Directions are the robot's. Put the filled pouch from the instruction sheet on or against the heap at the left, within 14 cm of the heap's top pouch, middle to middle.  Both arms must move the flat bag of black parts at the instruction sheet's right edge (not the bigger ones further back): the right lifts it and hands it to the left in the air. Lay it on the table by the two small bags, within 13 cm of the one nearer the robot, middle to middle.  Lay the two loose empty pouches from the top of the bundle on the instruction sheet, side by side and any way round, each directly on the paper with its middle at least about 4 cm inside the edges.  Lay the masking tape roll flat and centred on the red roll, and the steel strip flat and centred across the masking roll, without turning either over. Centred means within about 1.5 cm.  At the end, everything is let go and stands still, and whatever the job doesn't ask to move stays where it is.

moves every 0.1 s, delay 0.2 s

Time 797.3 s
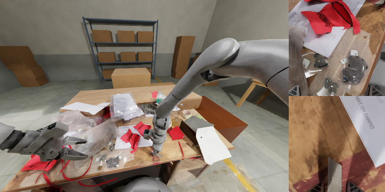C531 R520669324499600500538501592025e569516320 L420622308544585530557499418083e383531199 E500533

R503502498500500499495
R503501498500500499495
R503501498500500499495
R502501499500500499495
R502501499499500499495
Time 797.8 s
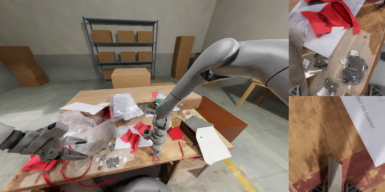C531 R520669324499600500538500593020e569516320 L420622308544585530557499418083e383531199 E500533

R502501499499500499495
R501501499500501500495
R500501498500501500495
R499501499499500500509
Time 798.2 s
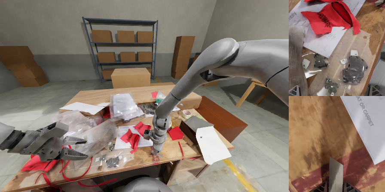C531 R521669324501600500538500593016e569516320 L420622308544585530557499418083e383531199 E500533

hold
R499485502e503488498
R499450504e508460491
R500422503e513437482
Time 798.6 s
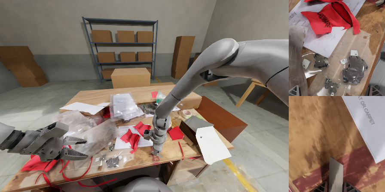C531 R521669323501600499538500592016e569516320 L420622308544585530557499418083e383531199 E500533

R502431504e512444481
R502464505e507471488
R501489504
R500497501
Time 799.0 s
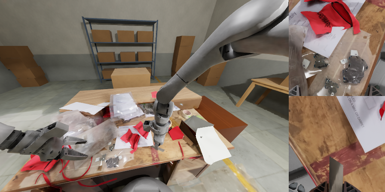C531 R521646323501600499538501593016e572498315 L420622308544585530557499418083e383531199 E500533

hold
hold
hold
hold
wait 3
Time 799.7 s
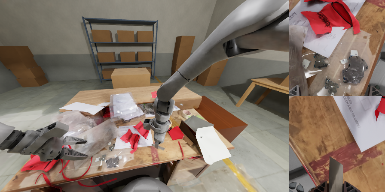C531 R521644323501600499538500593016e574497314 L420622308544585530557499418083e383531199 E500533

R501498510500500501500e505501500
R508491535500501502500e516505499
R524483565501504502500e527509498
R544479576501508500500e532513497
R556479568501511498500e530513496
R546486544500509498500e521510497
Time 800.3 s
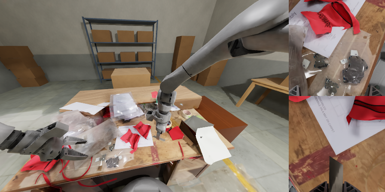C531 R527639340498600499540501592016e579498313 L420622308544585530557499418083e383531199 E500533

R523495519500504499500e510506499
R507501504
R502502501
R501502501
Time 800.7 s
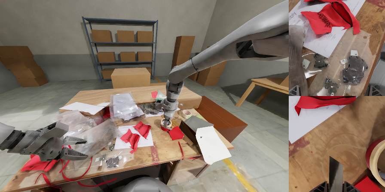C531 R539632357500600500547500588016e586500315 L419621309543585530558499419083e384530200 E500533

R502502501
R502502501
R501502501
hold
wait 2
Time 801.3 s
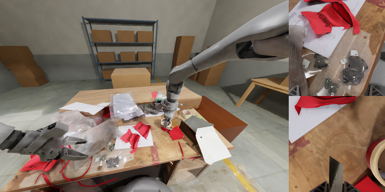C531 R539633357500600500547500588016e586500315 L419621309543585530558499419083e384530200 E500533

R501502506e499503502
R502506518500502501500e496510505
R504512530500503501500e493518509
R509518540500503501500e489526512
R512521542e488531513
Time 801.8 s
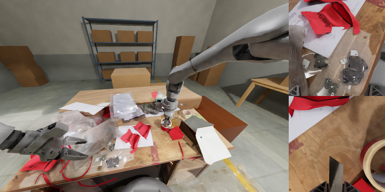C531 R540634363500600500548500588016e585503317 L419621309543585530558499419083e384530200 E500533

R516522540499503500500e487534512
R516521533499503500500e488532510
R515517524e490527507
R509511513499501500500e494517504
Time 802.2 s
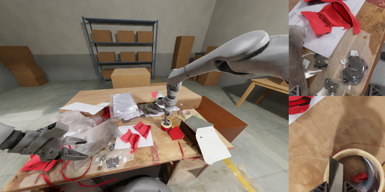C531 R544640378500600500551500586016e581513320 L419621309543585530558499419083e384530200 E500533

R504506505e496509502
R500503501
hold
hold
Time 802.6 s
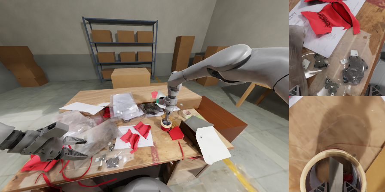C531 R548644385500600500552500585016e578520322 L419621309543585530558499419083e384530200 E500533

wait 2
R499505500e499503501
R497512500e497509502
R496515499e496510502
R496509499e498506501
R497503500
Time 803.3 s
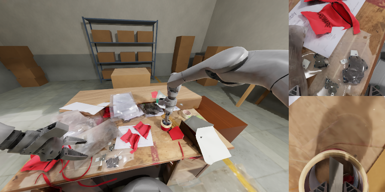C531 R548646385500600499552500585016e578521322 L419621309543585530558499419083e384530200 E500533

hold
hold
hold
hold
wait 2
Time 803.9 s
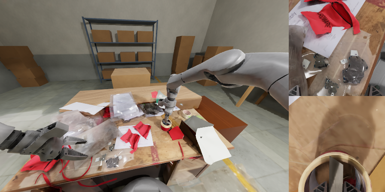C531 R547648385500600499552501585016e577523322 L419621309543585530558499419083e384530200 E500533

R500500500500500500514
R500500500500500500511
R500500500500500500506
hold
hold
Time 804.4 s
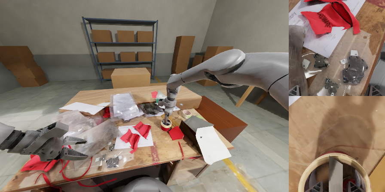C531 R547648385500600500552500585026e577522322 L419621309543585530558499419083e384530200 E500533

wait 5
R500481501e501487499
R500445501e503463495
R501434501e504456493
R502459504e502474495
R503487502
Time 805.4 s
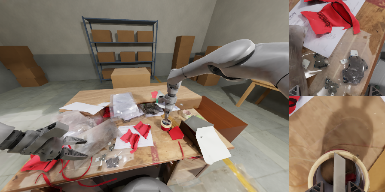C531 R546636384500600499552501585026e578516322 L419621309543585530558499419083e384530200 E500533

R503499500
R502501500
R502501500
R502501500
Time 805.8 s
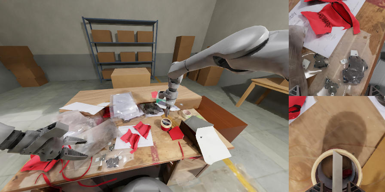C531 R546629385499600500552501585026e579510320 L419621309543585530558499419083e384530200 E500533

R502501500
R502501500
hold
hold
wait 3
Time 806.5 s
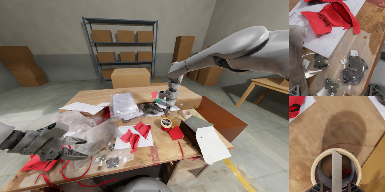C531 R547630385500600500552500585026e579510320 L419621309543585530558499419083e384530200 E500533

hold
hold
hold
hold
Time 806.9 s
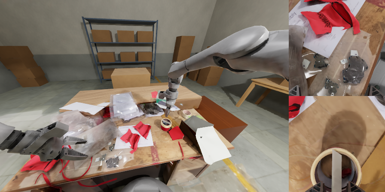C531 R547630385500600500552500585026e579510320 L419621309543585530558499419083e384530200 E500533

hold
hold
hold
hold
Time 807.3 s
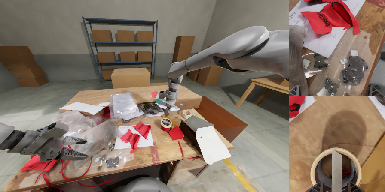C531 R547630384500600500552500585026e579510320 L419621309543585530558499419083e384530200 E500533

done
